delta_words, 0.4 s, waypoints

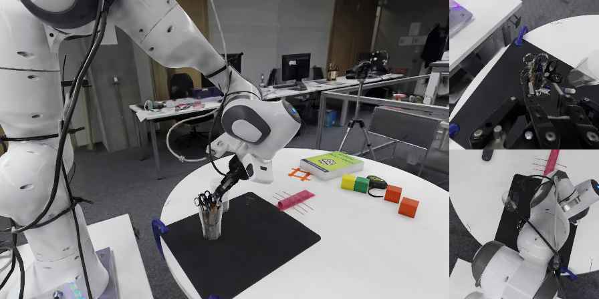R -33 402 664, -54 79 29, 42 -4 91, 29. Camera 579, -1 37 93, 100 3 0

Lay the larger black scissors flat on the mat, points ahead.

R left 14 down 21 away 6 tipnear 2 cw 1 tipleft 1 open 1
